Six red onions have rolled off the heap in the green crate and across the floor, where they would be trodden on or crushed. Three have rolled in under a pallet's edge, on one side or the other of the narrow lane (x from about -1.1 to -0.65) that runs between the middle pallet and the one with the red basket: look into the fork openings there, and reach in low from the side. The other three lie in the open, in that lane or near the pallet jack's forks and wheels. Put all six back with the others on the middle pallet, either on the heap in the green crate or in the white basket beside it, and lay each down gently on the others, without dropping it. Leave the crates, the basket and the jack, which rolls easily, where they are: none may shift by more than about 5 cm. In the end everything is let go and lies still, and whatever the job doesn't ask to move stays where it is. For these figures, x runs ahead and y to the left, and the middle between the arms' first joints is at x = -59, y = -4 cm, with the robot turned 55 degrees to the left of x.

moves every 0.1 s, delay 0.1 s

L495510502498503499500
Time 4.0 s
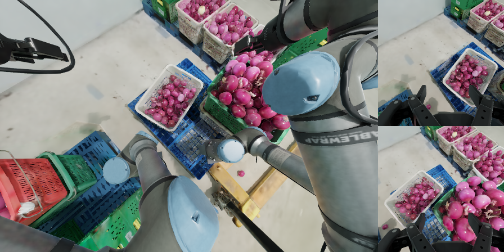C578 R559589340491588546598500519088 L400583317491586551599502514087

L490520504497507498500
L482539508495513496500
L477549509494517495500
L472561510493521494500
L470564509494523494500
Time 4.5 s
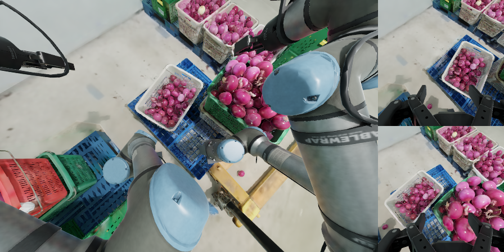C578 R559589340491588546598500519088 L392600320506589545600497493087

L469567508495524493500
L468567507496524493500
L468567505496523493500
L469568504497523493500
L469568502498523492500
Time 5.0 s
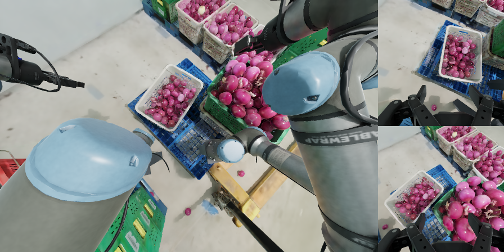C578 R559589340491588546598500519088 L379627323528590533591486461087

L469567502499524492500
L469567501500523493500
L470567501500523493500
L470568499501523493500
L470568499501523493500
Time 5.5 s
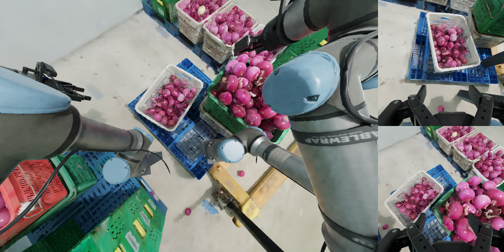C578 R559589340491588546598500519088 L366658324548586518569476432087

L471569498502523493500
L471568498502522493500
L471568497503523493500
L471569497503522493500
L472570496503522493500
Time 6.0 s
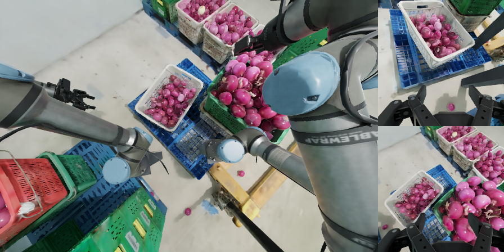C578 R559589340491588546598500518088 L351692323561579499533472410087

L473570496503522494500
L473569496504522494500
L473570496504522494500
L474570495504522493500
L475570495504522494500
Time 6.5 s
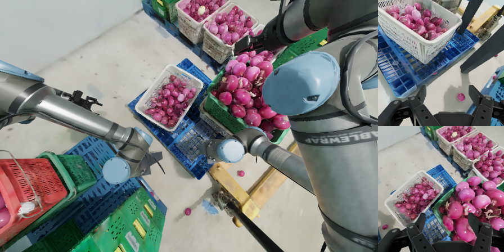C578 R559589340491588546598500519088 L339724321565573481498476403087

L475570495505522494500
L474571495505522494500
L475571494505522494500
L475571494505522494500
L476571493506522495500
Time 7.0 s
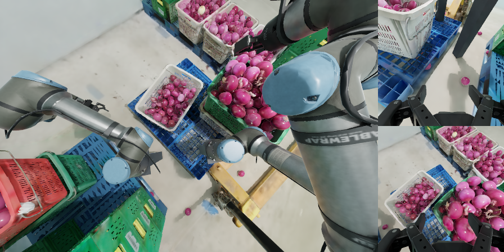C578 R559589340491588546598500519088 L327756318562569464463485408087

L475571494506522495500
L477567493506521495500
L478564494505520495500
L483553494505517496500
L486544496504514497500
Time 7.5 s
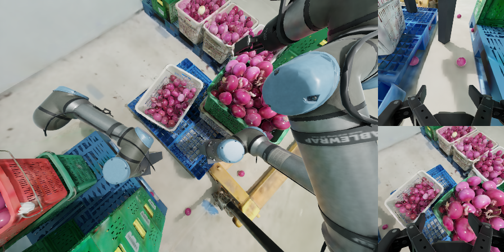C578 R559589340491588546598500518088 L317783316555569452437496422087

L492530497503509498500
L494522498502507499500
L498510498501503500500
L499505499
hold
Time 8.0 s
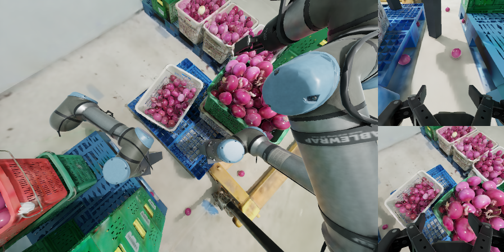C578 R559589340491588546598500518088 L314794315550570448428500431087

hold
hold
L504505492500502500500
L507511485500504500500
L515519471501509500500
L518522464502511500500
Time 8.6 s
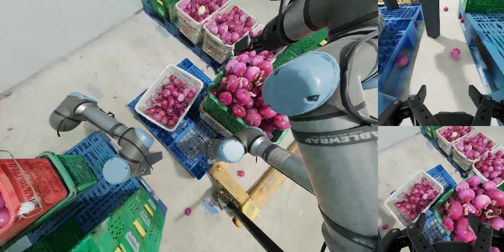C578 R559589340491588546598500518088 L316798310548570446425500434087

L524527453503513501500
L525529449504514501500
L528530446504515502500
L529529447504515502500
L530528447504514502500
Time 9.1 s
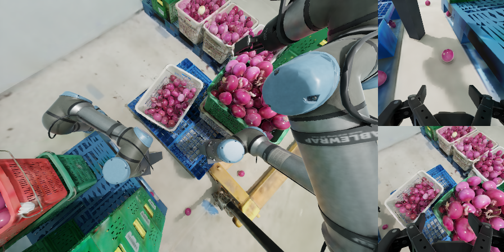C578 R559589340491588546598500518088 L329811287534574441412502452087

L530527446504514502500
L530526449503513502500
L528524453503512502500
L523519462502510502500
L521515467502508501500
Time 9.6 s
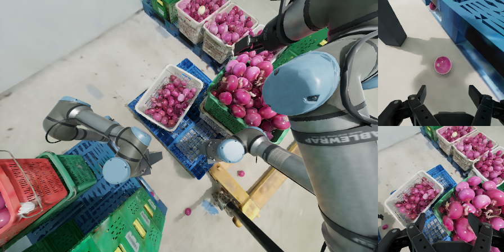C578 R559589340491588546598500518088 L341822265519578440404501470087

L514510478501505501500
L511507484501504500500
L505504493
L503502496
hold
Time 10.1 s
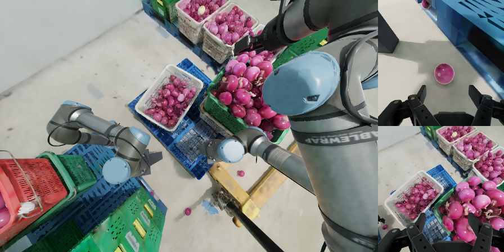C578 R559589340491588546598500518088 L345825259515579440403500476087

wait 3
L503507494
L504514488
L507524480
L507529477
L508531476
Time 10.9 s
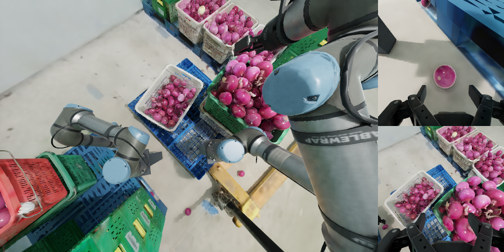C578 R559589340491588546598500518088 L346831254515579440403500476087

L506530477
L506527479
L505525481
L504518486
L502513490
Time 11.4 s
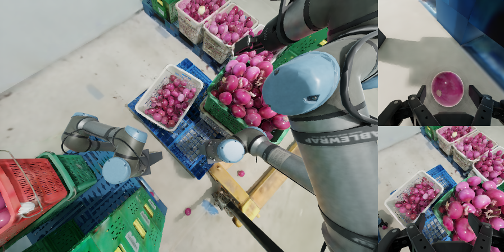C578 R559589340491588546598500518088 L349844243515579440403500476087

L501506495
L500503498
hold
hold
L500500500500500500460
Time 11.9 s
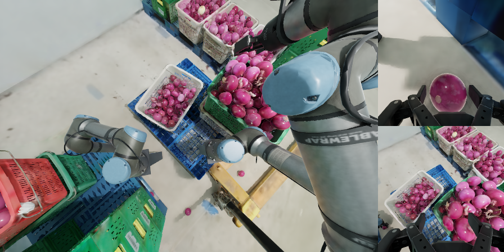C578 R559589340491588546598500518088 L349846242515579440403500476087

L500499500500500500460
L500500500500500500460
L500500500500500500460
L498489504500500501460
L498477508500500500460
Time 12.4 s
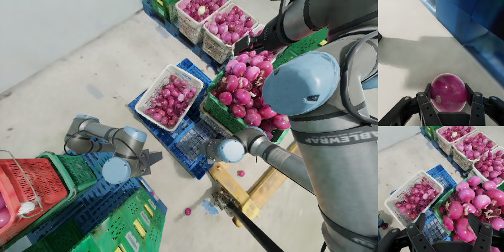C578 R559589340491588546598500518088 L350845242515579440403500476068

L497457516500500500460
L496446521
L502435527499498500490
L507433531499497500490
L514432534498497500490
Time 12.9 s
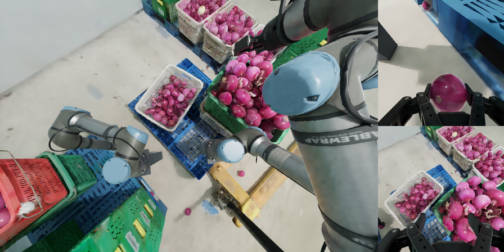C578 R559589340491588546598500518088 L350821252517578440403501474068

L516433535499497500490
L519433535499497500490
L519434536499497501490
L522435536499497501490
L522435536500497502490
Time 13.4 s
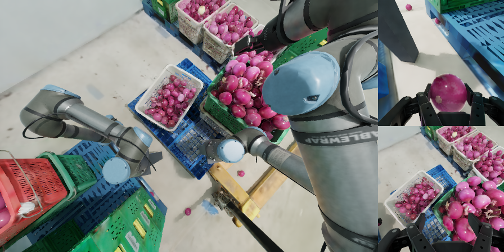C578 R559589340491588546598500518088 L359791267519577439405500470068

L525436535501497502490
L525436536501497503490
L527438536501497503490
L528438537502497503490
L531440537503497504490
